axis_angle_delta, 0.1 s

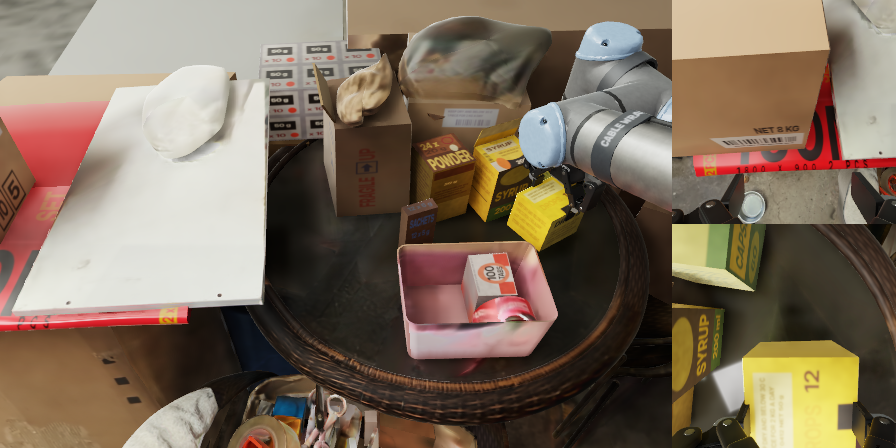R 701 -347 151, 1 1 -100, -85 -52 -1, 76. L 371 546 452, 49 4 -87, 2 -100 -3, 88. Camera -4 7 848, 69 2 -73, 1 -100 -2

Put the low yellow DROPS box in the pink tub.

right position: -2.9 4.0 7.8; rotation: 0.00 0.01 -1.00 5.7; gripper: 3.5
left gripper: 8.8
